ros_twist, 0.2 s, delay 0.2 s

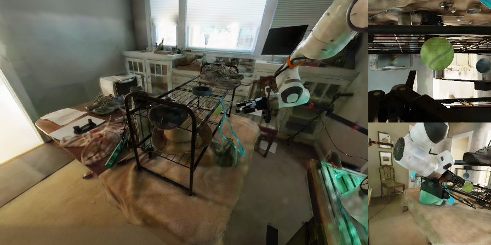R 541 -311 210, 91 18 -38, -18 98 2, 89. Camera 403 548 591, 43 -74 -52, -85 -52 2

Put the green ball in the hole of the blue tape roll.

twist: {linear: {x: 0.024, y: 0.006, z: -0.010}, angular: {x: 0.01, y: -0.02, z: 0.01}}
gripper: {position: 0.088}
